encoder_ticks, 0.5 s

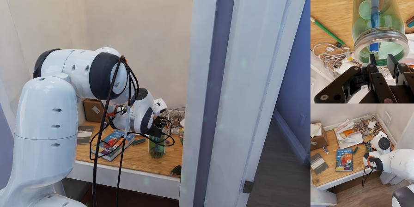R joints 16 20 -1 -127 -1 184 2, 669 174 182, 57 14 -81, -24 97 0, 24. Camera -78 -345 761, 74 52 -43, 58 -82 0
2226,2280,2032,599,2032,4136,2076,24

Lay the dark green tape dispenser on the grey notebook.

2540,2224,1651,559,1890,3972,2539,65
